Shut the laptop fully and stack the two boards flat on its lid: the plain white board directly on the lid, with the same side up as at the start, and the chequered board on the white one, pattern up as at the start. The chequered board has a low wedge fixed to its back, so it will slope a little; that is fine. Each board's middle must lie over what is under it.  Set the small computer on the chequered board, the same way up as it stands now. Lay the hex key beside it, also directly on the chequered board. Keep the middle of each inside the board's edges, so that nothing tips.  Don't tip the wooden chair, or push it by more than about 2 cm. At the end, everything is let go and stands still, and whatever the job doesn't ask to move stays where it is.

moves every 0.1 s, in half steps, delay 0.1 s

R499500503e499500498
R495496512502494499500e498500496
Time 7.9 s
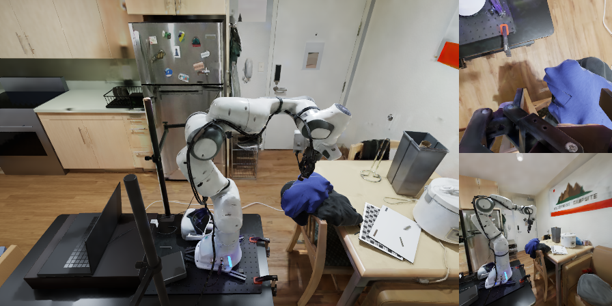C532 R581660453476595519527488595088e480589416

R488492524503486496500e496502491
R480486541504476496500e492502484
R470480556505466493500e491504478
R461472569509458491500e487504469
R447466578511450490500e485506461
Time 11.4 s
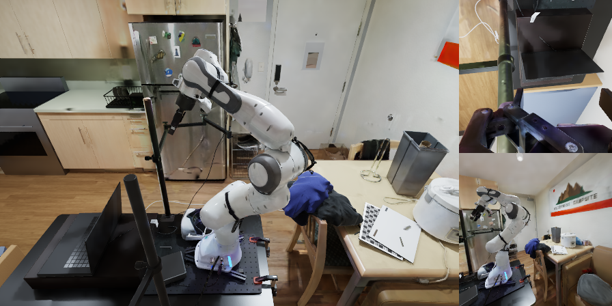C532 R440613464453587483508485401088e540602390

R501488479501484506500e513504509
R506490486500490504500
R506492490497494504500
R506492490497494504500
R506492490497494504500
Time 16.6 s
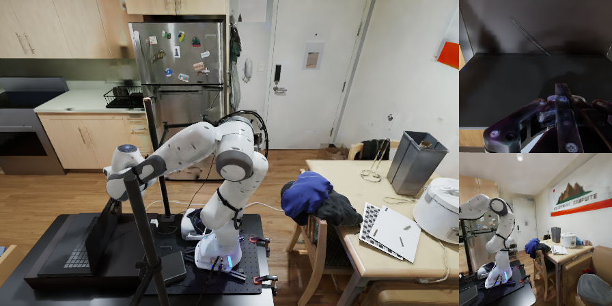C532 R374690425462593498504499400001e504589398

R401496507
R410494507501504502498
R399494504
R390496504499502507498
R396498503502502508498
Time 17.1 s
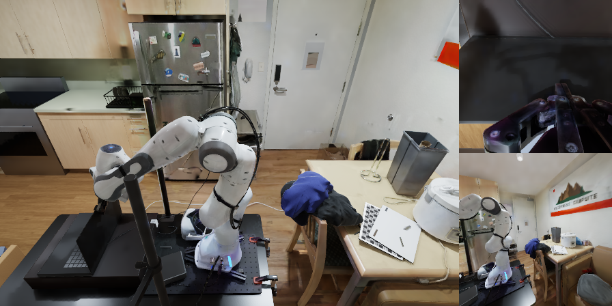C532 R361690425464593499503500400001e492588406

R389506502500502509498
R386514501500502509498
R395514501498502510498
R394524498496502509498
R392530498496502509498
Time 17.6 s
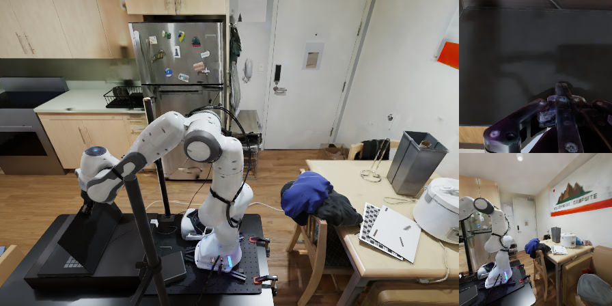C532 R346692426462592501503502400001e479590418

R402530496496502509498
R401540494496502509498
R401548494496502509498
R411546493497500508498
R413556492497500508498
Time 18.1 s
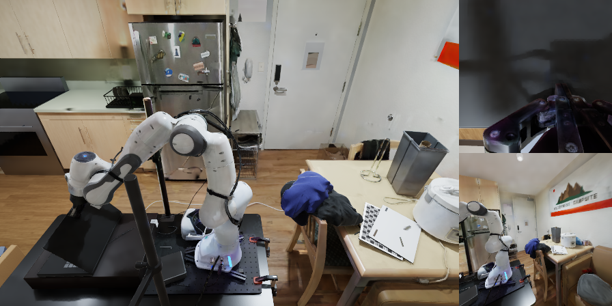C532 R332699426460592500502501400001e465595430

R415564491497500508498
R426560490497502508498
R428568491497502508498
R432576489499500507498
R442568491499500507498
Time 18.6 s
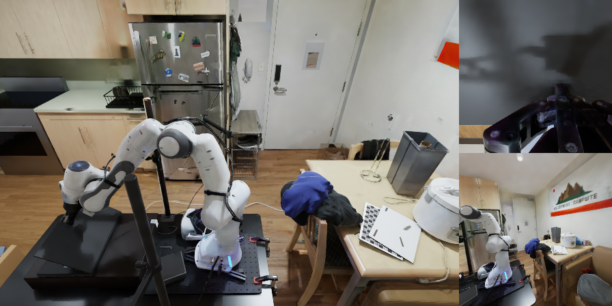C532 R321710426458591499502500400001e453604435

R445576489499500507498
R449578492499502507498
R457568490499502507498
R464566491499500507498e454552516
R469558491499500507498e462548519
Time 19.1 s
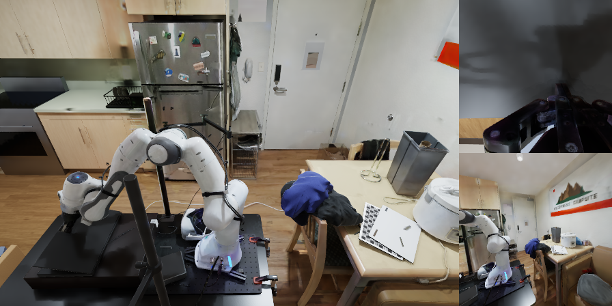C532 R314723426457590499502500400001e444612437

R473550491499500507498
R476544492499500507498
R480536492499500507498
R484530490499502507498
R486524489e485524514
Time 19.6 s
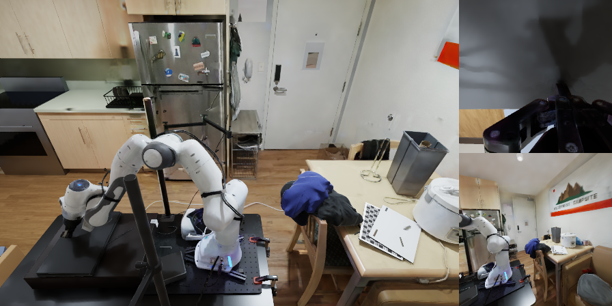C532 R312731426455589499502500400001e439618439

R489522487e488524517
R490520489
R492520488
R496522488
R498524487
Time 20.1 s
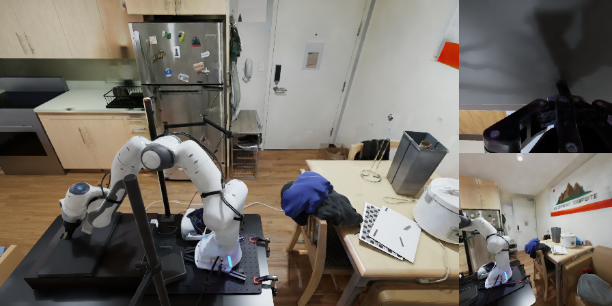C532 R310733427454589501501502400001e438620440

R500524487
R502524486e494520519
R502524486e494518519
R503524487
R504524487
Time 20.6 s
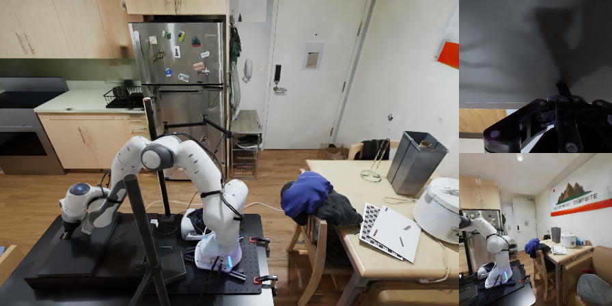C532 R310733427453588501501502400001e438621441

R504524487
R504524487
R504524487
R504524487
R504524487
R507524487
R507524487
R507524487
R513506487
R521490487
R541462488496500497498
R563436491497502495498
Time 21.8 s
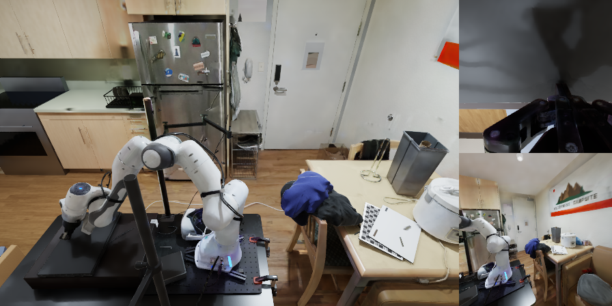C532 R310732426452588499501500400001e440619442

R591410499499504494514
R619392505503508492500
R643386509505510488505
R624416507508506489500
R633420507508506489494
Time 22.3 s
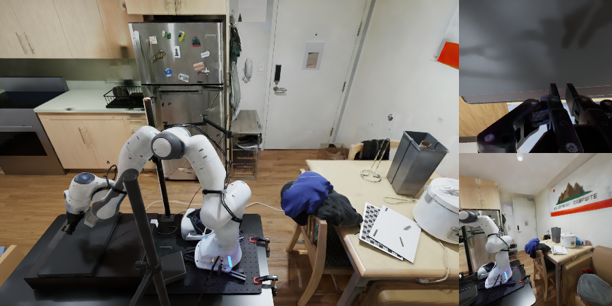C532 R322717426454589498496496400009e451608442

R640420508507508487505
R651410511507510487505
R623430514509506491507
R631430519513508491500
R628436519513508489500
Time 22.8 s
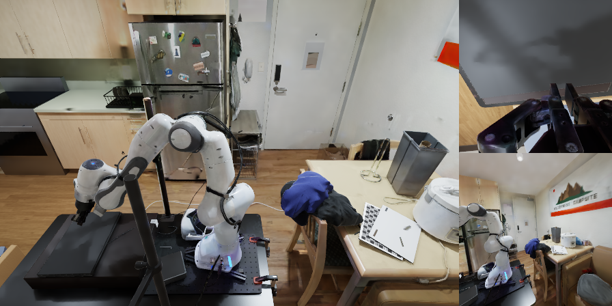C532 R338703426458591498491493401018e469595433

R613448519513506491500
R623438526517508489500
R634428527518510491500
R644410528518514491507
R648394531519516493507
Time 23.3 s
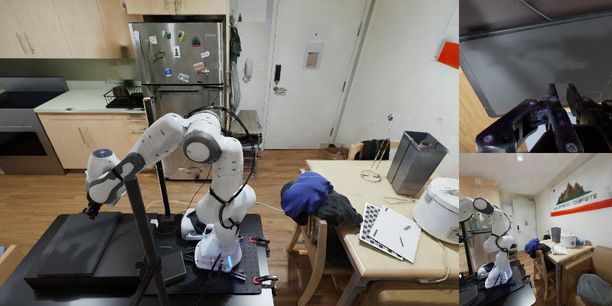C532 R356694427465594497486492401020e485589410

R614414526519514497506
R615416528515518499500
R621422531510522497500
R632418541504530496500
R640410546504538498500
